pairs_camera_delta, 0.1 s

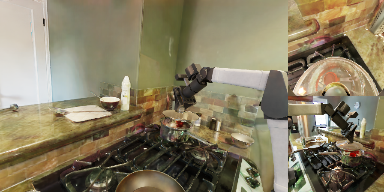R 195 69 749, -38 50 78, 90 -2 44, 53. Camera 432, 8 -98 -20

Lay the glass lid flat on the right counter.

position x=-4 y=-10 z=+5 rotation rx=+2.4 ry=-0.4 rz=+1.4 grip=-40
